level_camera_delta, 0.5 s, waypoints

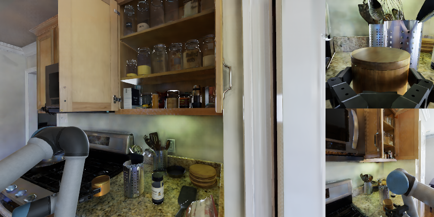R -369 424 717, 69 2 72, 72 0 -69, 83. Camera 518, 0 0 100, 100 1 0

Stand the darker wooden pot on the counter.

R530519492500500500460
